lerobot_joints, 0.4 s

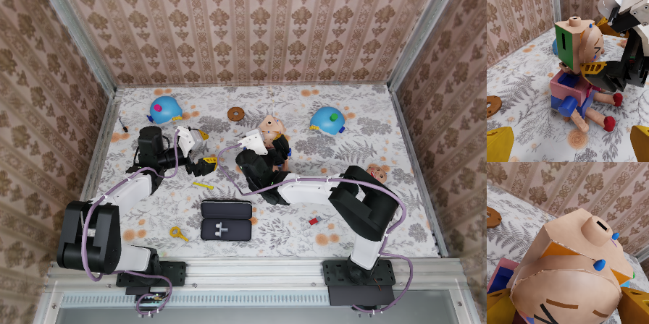R joints 53 104 55 19 62 -8, 371 -52 161, 95 -19 -24, -3 -84 55, 70. L joints -8 80 37 17 53 23, 332 125 185, 42 -86 -27, -90 -44 -1, 82. Camera -154 6 958, 49 2 -87, 0 -100 -3
{"right_j1.pos": 52.9, "right_j2.pos": 103.5, "right_j3.pos": 55.4, "right_j4.pos": 19.3, "right_j5.pos": 61.6, "right_j6.pos": -7.6, "right_grip.pos": 75, "left_j1.pos": -8.3, "left_j2.pos": 79.5, "left_j3.pos": 37.4, "left_j4.pos": 16.5, "left_j5.pos": 52.6, "left_j6.pos": 22.6, "left_grip.pos": 88}

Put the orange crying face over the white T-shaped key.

{"right_j1.pos": 53.2, "right_j2.pos": 105.0, "right_j3.pos": 56.4, "right_j4.pos": 20.1, "right_j5.pos": 63.6, "right_j6.pos": -7.3, "right_grip.pos": 73, "left_j1.pos": -8.3, "left_j2.pos": 79.5, "left_j3.pos": 37.4, "left_j4.pos": 16.5, "left_j5.pos": 52.6, "left_j6.pos": 22.6, "left_grip.pos": 89}
